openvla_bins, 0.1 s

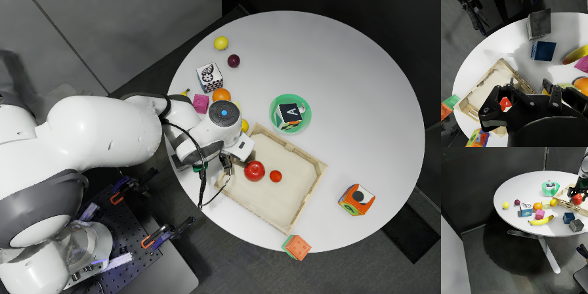R 6 26 993, -1 30 95, -22 -93 29, 78. Camera 1063, -1 -30 -95

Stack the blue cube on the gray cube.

118 124 129 128 129 129 223
